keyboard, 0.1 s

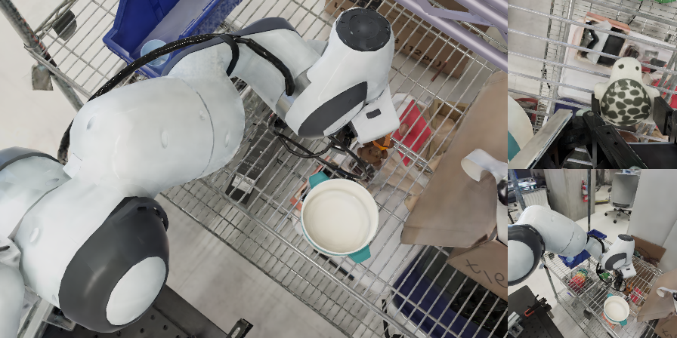R 166 1061 372, 9 99 -5, 38 2 92, 52. Camera 1075, 0 96 28, 100 0 0

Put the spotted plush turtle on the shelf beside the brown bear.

> d1 f1 w1 x35
